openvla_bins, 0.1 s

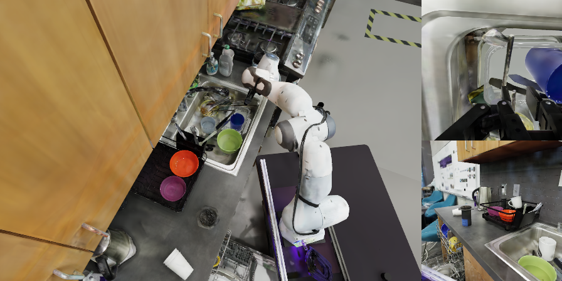R 207 -224 1555, -24 51 83, -32 76 -56, 26. Camera 1445, 0 -46 -89

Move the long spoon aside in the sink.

127 129 130 128 128 128 77
